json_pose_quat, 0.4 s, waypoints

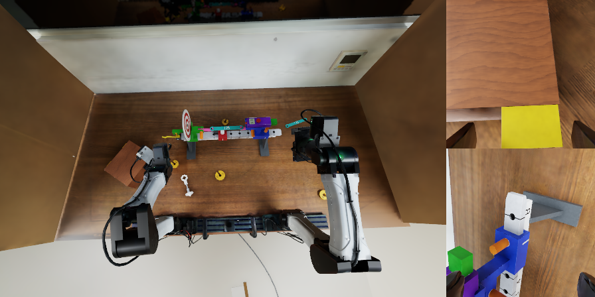R 290 -249 292, 54 0 -84, -84 -10 -53, 69. L 299 360 79, 41 57 -71, 82 -57 1, 58. Camera 40 22 909, 35 0 -94, -3 -100 -1
{"right": {"position": [0.290, -0.249, 0.292], "rotation": [0.187, -0.713, 0.643, -0.207], "gripper": 0.069}, "left": {"position": [0.299, 0.360, 0.079], "rotation": [0.173, -0.818, -0.430, -0.340], "gripper": 0.058}}

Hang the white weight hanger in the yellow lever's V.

{"right": {"position": [0.278, -0.186, 0.263], "rotation": [0.169, -0.796, 0.550, -0.188], "gripper": 0.063}, "left": {"position": [0.273, 0.356, 0.133], "rotation": [0.145, -0.806, -0.469, -0.331]}}
